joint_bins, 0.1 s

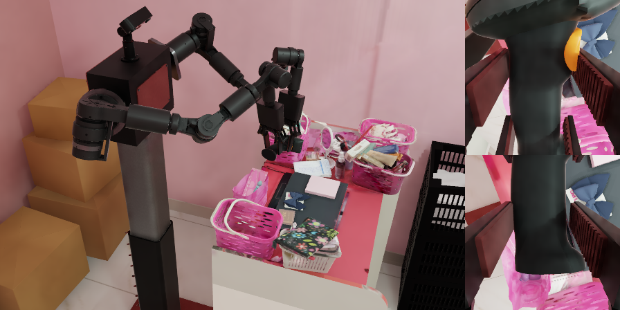R joints -7 93 62 -49 48 102 -14, 458 100 245, 6 18 -98, 95 -31 0, 48. L joints 18 94 -86 -74 -38 128 -130, 479 159 224, -6 -20 -98, 95 -30 0, 53. Camera 869 -1471 1321, -29 77 -56, 94 35 0

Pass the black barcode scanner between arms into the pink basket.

128 127 128 129 129 128 127 12 128 128 128 128 128 128 128 224
